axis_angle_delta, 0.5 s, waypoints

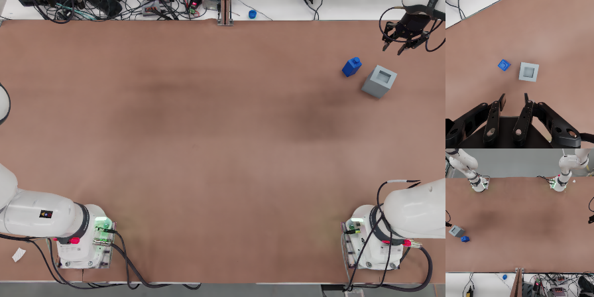R 591 -77 258, -7 -2 -100, -38 -92 5, 46. Camera -77 542 1037, 35 0 -94, 0 -100 0

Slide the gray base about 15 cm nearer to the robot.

position: 2.8 -4.4 -14.4; rotation: 0.07 -0.39 -0.92 10.6; gripper: 4.6
